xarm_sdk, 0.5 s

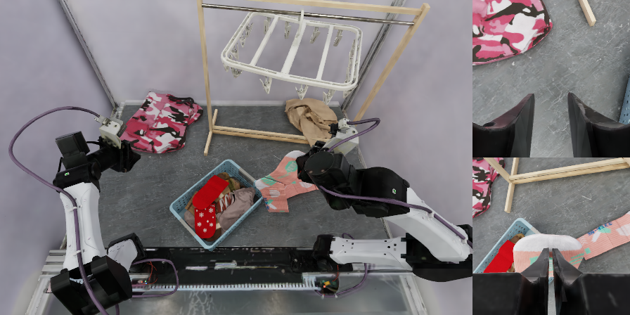R 180 -188 351, 92 10 -37, -3 -94 -33, 4. L 278 312 237, 81 -39 -43, -43 -90 1, 32. Camera -193 1 891, 57 -2 -82, -1 -100 2
right.set_servo_cartesian([180.2, -187.8, 350.8, -138.0, -60.3, -40.0])
right.set_gripper_position(36)
left.set_servo_cartesian([277.8, 312.0, 236.9, 179.1, -64.3, -24.8])
left.set_gripper_position(316)

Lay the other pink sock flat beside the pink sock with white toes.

right.set_servo_cartesian([179.6, -196.3, 342.6, -143.5, -62.0, -36.8])
right.set_gripper_position(0)
left.set_servo_cartesian([277.5, 312.0, 236.9, 179.3, -64.3, -25.0])
left.set_gripper_position(309)
